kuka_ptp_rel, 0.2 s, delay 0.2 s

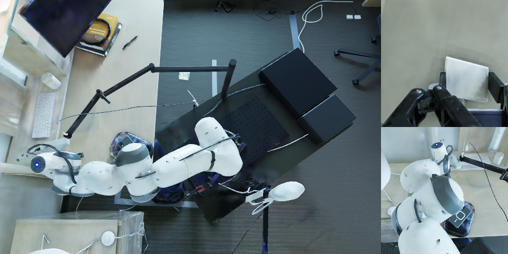R joints -4 65 -38 -75 27 131 -114, 614 -426 24, -9 -23 -97, -95 32 1, 56. Camera 197 93 1291, -16 -23 -96, -83 56 0

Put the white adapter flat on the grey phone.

PTP_REL {A1 4.65, A2 -4.14, A3 -2.04, A4 -7.52, A5 -0.36, A6 2.67, A7 0.22}
GRIP(30.9)
